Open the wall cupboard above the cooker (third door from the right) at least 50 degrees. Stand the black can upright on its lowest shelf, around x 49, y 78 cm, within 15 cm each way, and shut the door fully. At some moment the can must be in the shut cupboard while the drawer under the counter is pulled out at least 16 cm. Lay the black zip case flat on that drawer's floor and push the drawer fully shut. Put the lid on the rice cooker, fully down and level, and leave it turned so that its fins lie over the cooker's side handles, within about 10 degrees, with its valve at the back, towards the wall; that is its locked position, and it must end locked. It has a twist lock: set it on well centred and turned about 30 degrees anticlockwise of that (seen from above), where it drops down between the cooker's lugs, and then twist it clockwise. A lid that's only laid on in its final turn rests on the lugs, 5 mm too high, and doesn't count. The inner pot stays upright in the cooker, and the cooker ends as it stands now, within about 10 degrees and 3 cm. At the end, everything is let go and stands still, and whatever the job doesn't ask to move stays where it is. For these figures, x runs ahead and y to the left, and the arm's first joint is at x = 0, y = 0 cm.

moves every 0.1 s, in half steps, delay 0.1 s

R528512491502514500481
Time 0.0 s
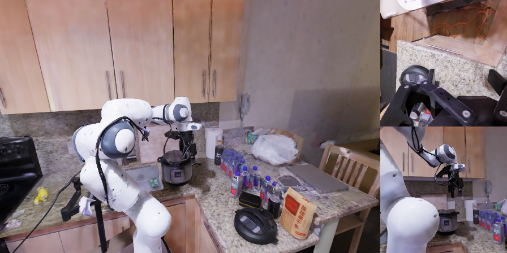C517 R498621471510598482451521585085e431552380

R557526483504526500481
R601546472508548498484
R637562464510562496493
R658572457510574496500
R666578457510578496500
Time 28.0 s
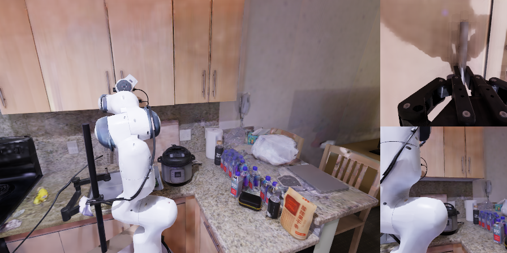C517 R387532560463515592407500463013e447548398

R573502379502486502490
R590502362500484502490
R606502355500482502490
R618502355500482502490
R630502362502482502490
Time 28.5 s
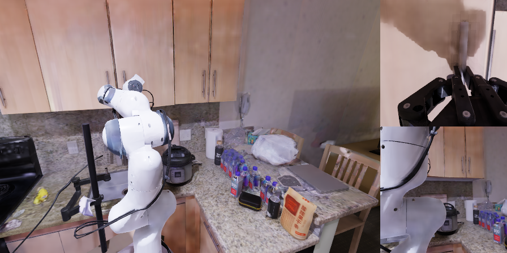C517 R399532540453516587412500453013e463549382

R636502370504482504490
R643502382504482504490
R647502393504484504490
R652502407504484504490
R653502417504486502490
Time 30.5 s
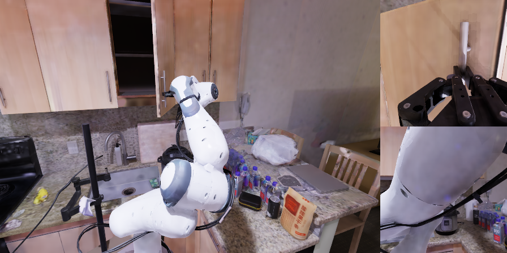C517 R462531507429512569430500428013e504576354

R496504500
R496504500
R496504500
R496504500
R498504500
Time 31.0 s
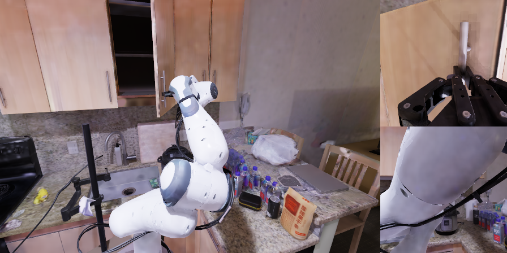C517 R462531507429513569430500428013e503576354

R498504500
R500504500
R500504500
R502504500
R502504500
R525500479500500500540
R548496456500500500540
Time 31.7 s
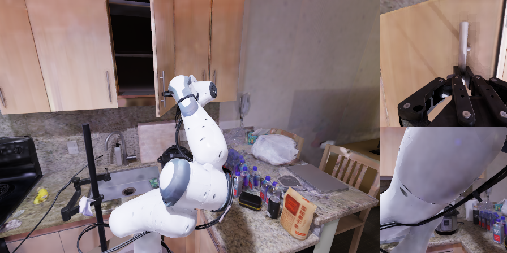C517 R461531507429514569430500428013e503576354

R579524432497500486540
R607544423501502474540
R609584433500502456540
R602616447502500444540
R592636462503496434538
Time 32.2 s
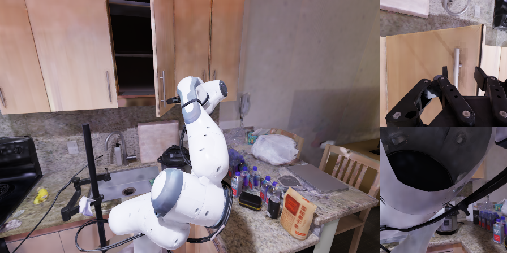C517 R474543495432530567431505428051e499579345

R585648472503494430530
R585650476501494428521
R589648476499494428513
R597644476495494426500
R603640479493496426500
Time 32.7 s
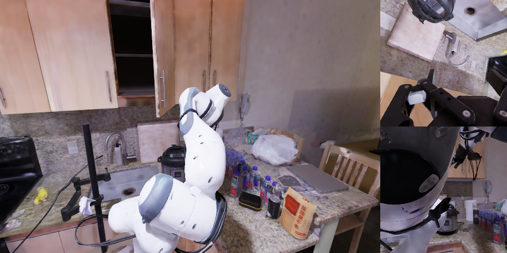C517 R492576486455565561441530425085e491580338

R613634483487496427500
R620630489483498427500
R628624494477498427500
R634620500473500429500
R640614506471502429500
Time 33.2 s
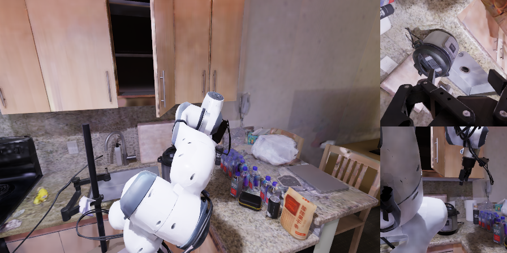C517 R512601479487586549453538421085e483577337

R647610512471502429500
R647608516471502429500
R647606518469500429500
R645608520467498429500
R643608522467500429500
